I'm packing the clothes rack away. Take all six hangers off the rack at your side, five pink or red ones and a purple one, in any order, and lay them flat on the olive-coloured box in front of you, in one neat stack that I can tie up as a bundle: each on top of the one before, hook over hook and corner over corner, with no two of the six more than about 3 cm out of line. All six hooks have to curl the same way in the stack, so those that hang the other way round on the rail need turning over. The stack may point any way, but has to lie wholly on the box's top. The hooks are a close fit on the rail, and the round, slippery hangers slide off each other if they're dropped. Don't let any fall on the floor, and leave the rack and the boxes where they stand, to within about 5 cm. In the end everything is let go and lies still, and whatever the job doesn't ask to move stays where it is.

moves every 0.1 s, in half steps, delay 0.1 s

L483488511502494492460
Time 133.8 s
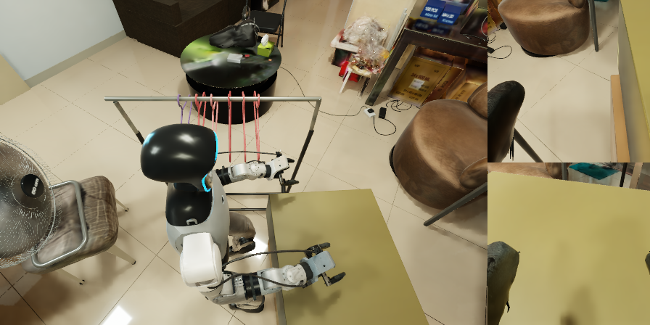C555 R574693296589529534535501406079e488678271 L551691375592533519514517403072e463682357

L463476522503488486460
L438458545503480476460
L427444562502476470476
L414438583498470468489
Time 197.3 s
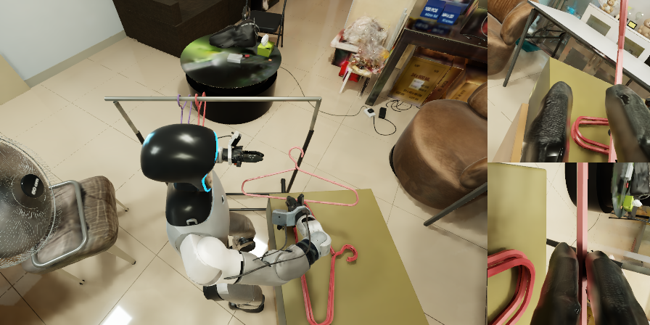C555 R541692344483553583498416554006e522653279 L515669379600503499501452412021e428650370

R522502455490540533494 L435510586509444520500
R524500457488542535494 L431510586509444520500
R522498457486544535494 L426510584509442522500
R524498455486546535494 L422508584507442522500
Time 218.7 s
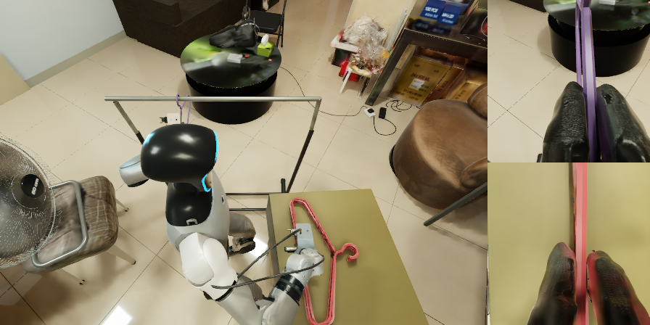C555 R548704308505588548600492503016e515652255 L435677426495533594600501505007e420644344

L504502500500502500494
L504502500500502500494
L504502500
L502502500
L502502500
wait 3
R500490500 L502492504504502500494
R500480500 L500482508508502500494
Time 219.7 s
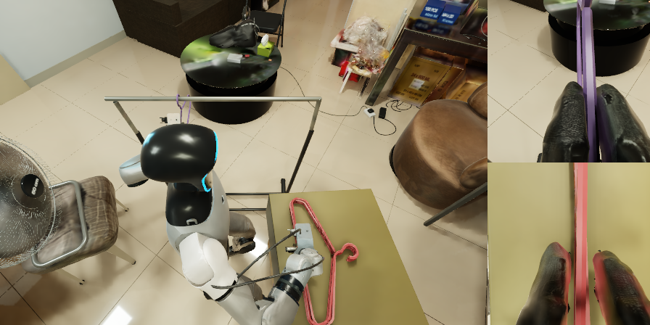C555 R547704307505588548600492503016e515652255 L435677426496532594600501504007e420644344

R502464500 L499474510512502499494
R502450500 L497468510514500501494
R502450502 L498470502514500501494
R500456502 L500474494512500501494
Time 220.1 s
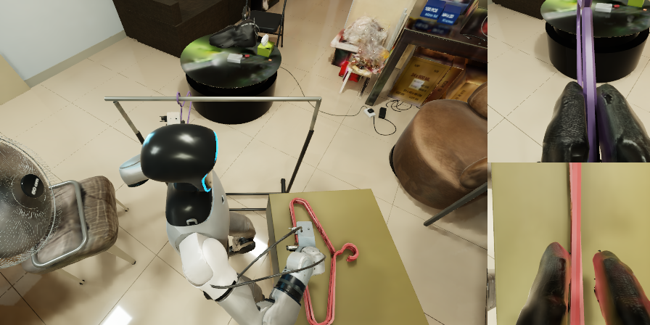C555 R548696307506588547600492503016e516649254 L435674426497527596600501503007e420645343

R502468502 L503476490512500499494
R502476500 L505478488512500499494
R502484500 L505480486510500501494
R502490502 L505482484510500501494
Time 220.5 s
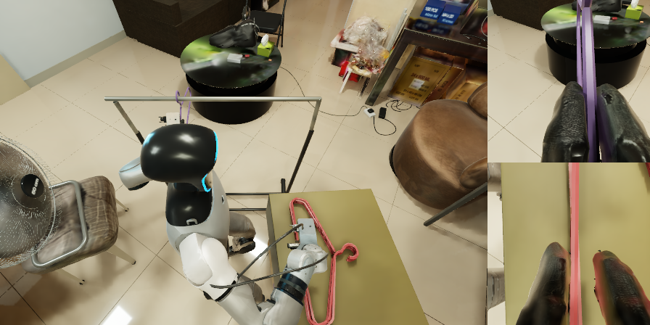C555 R547693307506588547600492503016e516648253 L436671425497522597600501503007e421645341

R504494502 L505482484508500502494
R506494502 L503482482508498500494
R504494502 L511486477
R504494502 L514490471
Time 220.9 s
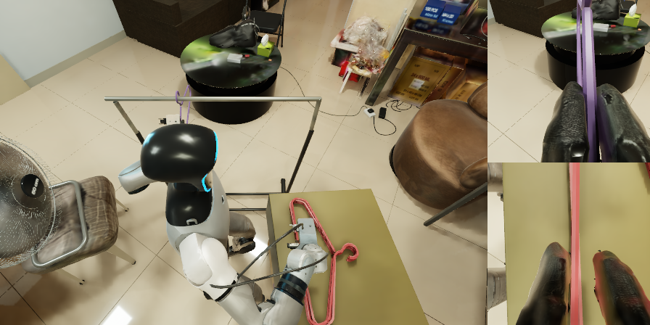C555 R548693307506588547600492503016e516647253 L437669421497519598600501503007e422646336

R504496502 L528500458
L539510448
R500498506502494496520 L555510471498512500494
R499498514506486492520 L566506498496524498494
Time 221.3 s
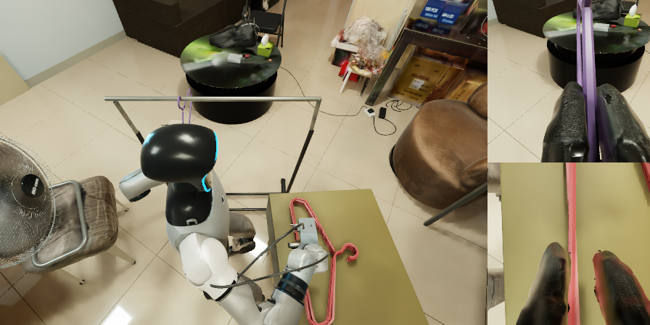C555 R548693308506588548600491503024e516647253 L442671415497518598600501503007e422646334

R499498524509476481511 L583506514494538496494
R498500530509470477500 L593512511492542492494
R496500536512462471500 L608514494491552488494
R494498544514456465500 L615516480491558486494
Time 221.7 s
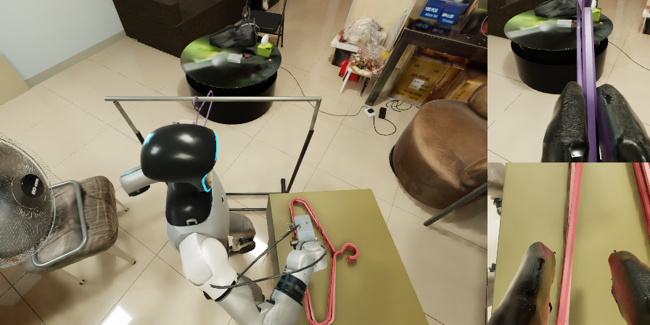C555 R547692313507583556595477521035e516648253 L460672416528522594596498472007e421647339

R491498547516452463500 L614516458491560482494
R489496549516450461500 L613516444491560480494
R485494547516450461500 L606512428489558479494
R482494545518450461500 L608508420491560476494
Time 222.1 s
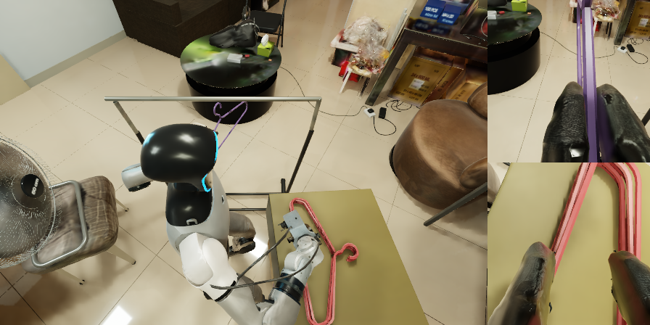C555 R546690321508575565580456541035e516650254 L477675408557523579582487444007e421648342

R478492545518448461500 L606504414489560475494
R478492543518448463500 L603498412489560475494
R476490541518448463500 L598496415487560477494
R474488539518448463500 L596494415487560479494
